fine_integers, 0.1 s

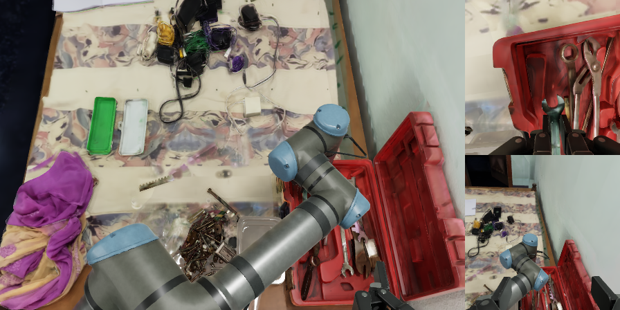R 256 -225 727, 81 -18 -56, -14 -98 11, 88. L 573 -233 110, -13 2 -99, -13 -99 0, 14. Camera 195 -25 1153, 42 -1 -91, -1 -100 0
25560,-22531,72686,26325,-1130,13811,8757,57257,-23321,11035,-31201,2047,2047,1418

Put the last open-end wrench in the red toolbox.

25562,-22526,72685,26326,-1129,13812,8760,57164,-25261,7442,-31230,871,2190,0
